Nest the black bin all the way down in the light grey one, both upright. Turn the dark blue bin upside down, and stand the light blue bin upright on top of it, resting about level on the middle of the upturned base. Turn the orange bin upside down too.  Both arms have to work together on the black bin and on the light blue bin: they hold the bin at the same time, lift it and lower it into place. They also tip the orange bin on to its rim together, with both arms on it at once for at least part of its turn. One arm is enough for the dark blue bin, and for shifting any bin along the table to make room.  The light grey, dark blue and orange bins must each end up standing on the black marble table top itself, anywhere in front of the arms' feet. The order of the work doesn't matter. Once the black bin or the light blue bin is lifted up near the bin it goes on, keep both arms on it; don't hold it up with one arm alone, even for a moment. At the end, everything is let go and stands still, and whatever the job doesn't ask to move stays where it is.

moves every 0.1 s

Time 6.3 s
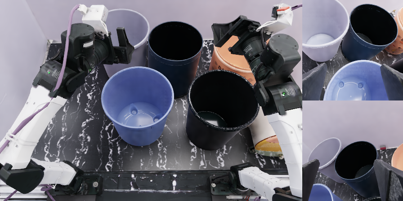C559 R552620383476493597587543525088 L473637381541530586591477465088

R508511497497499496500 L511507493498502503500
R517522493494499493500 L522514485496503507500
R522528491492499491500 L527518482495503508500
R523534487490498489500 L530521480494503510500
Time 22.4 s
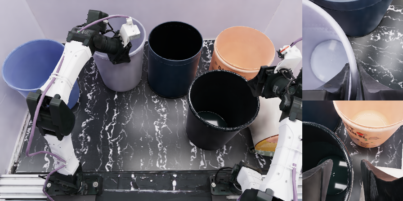C559 R585663367477543587597512520045 L476678403570565530534507406012

L496487455
L501486455
L505487458
L509486455502499497490
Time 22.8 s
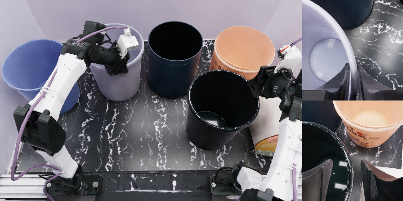C559 R585663367477543587597512520045 L475678390568567530535506406012

L511486455502499497490
L510486460502499497490
L512487459502499497490
L512490459503500497490
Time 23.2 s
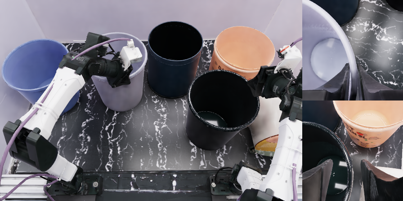C559 R585663367477543587597512520045 L478678377569567529534506406012

L510492466503499497490
L509498468503499496490
L509505472502499496490
L507506482502498496490
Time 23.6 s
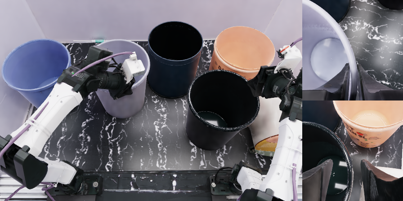C559 R585663367477543587597512520045 L480679367569566531533509406012

L506504488500499497490
L506503494497499497526
L506503496496499497526
L506503495497500497523
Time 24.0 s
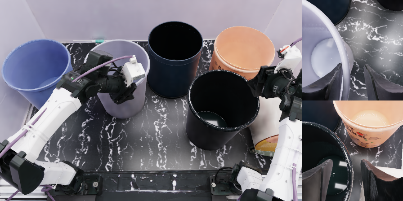C559 R585663367477543587597512520045 L480679366569565532534510407036

L505503496497500497500
L504501497
L502499497
L502499497
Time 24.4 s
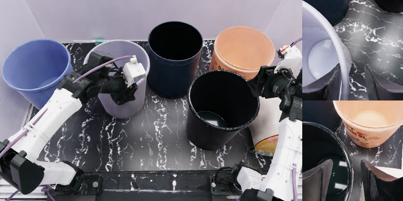C559 R585663367477543587597512520045 L481680365570564532535508407036

L501485497
L500470498
L500455498
L500457500
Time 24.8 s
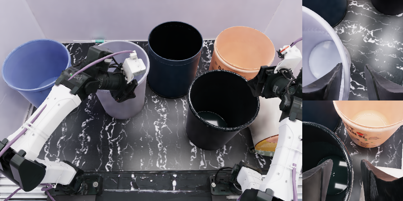C559 R585663367477543587597512520045 L482673365571563531534507406036

L509465502500495500500
R500499500 L517476504498490502500
R501499499 L530483509497482501500
R501499499500501500500 L535485515499475500500
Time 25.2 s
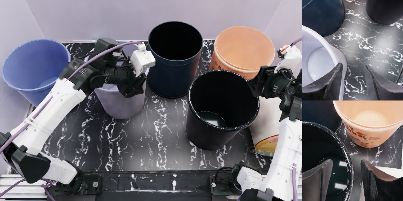C559 R585663367477543587597512520045 L490667364570565531538503408036

L521488516501476500500
R500498499 L522483520504473498500
R500498498 L524477523507470496500
R500497498500502500500 L532474523509467494505
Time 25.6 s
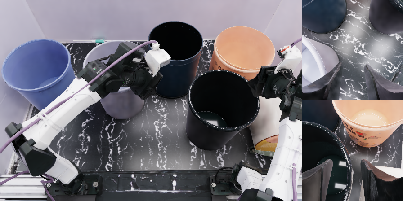C559 R585663367477544587597512519045 L500668363562567541555501416037

R500497498 L538475521510466492505
R500496498 L535478522510464491507
R500496498 L531477524510463491500
R499497499500502501500 L530477523511462490500
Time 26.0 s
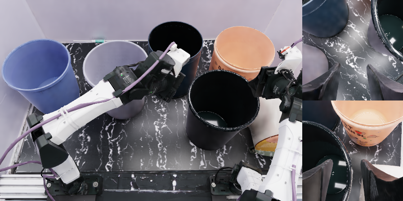C559 R585663366479544587598511518045 L514668363552564557573500432044

R499496499 L528477521512463489500
R500496499 L515480519510470491500
R499496499 L510482518510472492500
R499496499 L506481517510474492500
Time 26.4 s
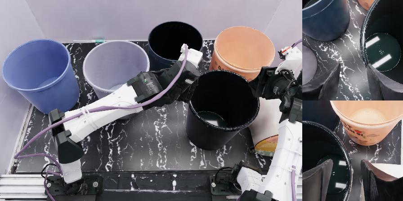C559 R586663366480544587598512516045 L525668364542558570586497450044

R499496499 L507480516511475493500
R499497499 L503484512509480496500
R500499500 L501488510508482497500
R500501500500501499500 L497488511508483497500
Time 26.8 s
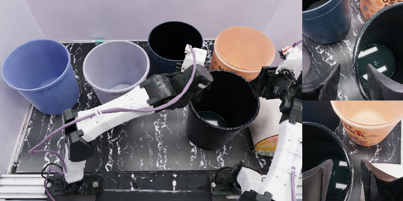C559 R585662366480544588598512516045 L530667365535554577592494462044

R500502500 L496487512508484497500
R500503500 L498487510508485498500
R500504500 L498488509508486498500
R500505501 L498488509508486498500
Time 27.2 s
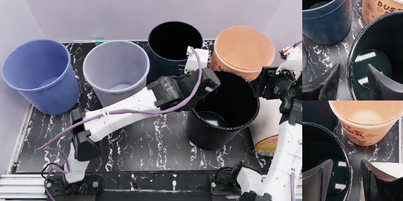C559 R586662365482543588598511514045 L533668365530551581595492470044

R500506501 L496490509508487499500
R500506501 L494487510508488500500
R500506501 L491486510507490500500
R500506501 L489485509507492501500
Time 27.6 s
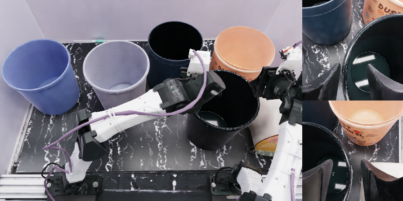C559 R586661365482543588598511514045 L534669365527549583596491474044

R500506501 L489485509506493501500
R500506501 L489485508506494501500
R500506501 L489485508506494502500
R500504501 L490487508506494501500
